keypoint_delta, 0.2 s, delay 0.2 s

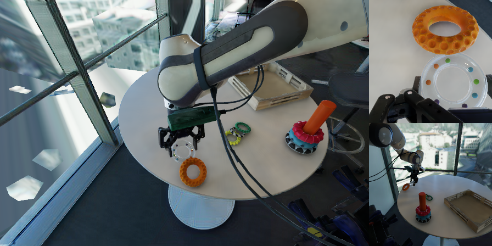R -4 494 342, 6 95 -31, -94 -6 -34, 84. Camera 537, 0 72 69, 100 0 0

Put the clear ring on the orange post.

R543443526461500494536505521
